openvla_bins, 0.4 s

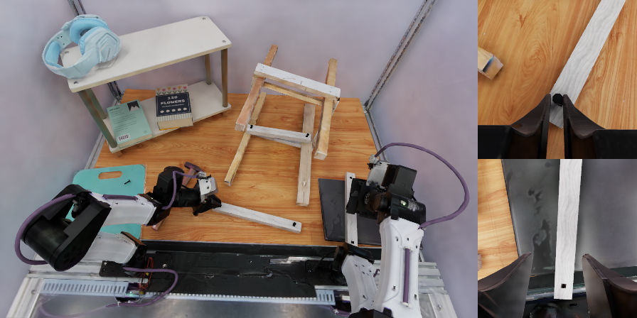R 360 146 785, 9 1 100, 98 18 -9, 55. L -69 144 865, 89 7 46, 21 82 -53, 9. Camera 846, 3 -57 -82

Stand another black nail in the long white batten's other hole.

128 128 128 128 128 128 152 128 129 128 127 127 128 0
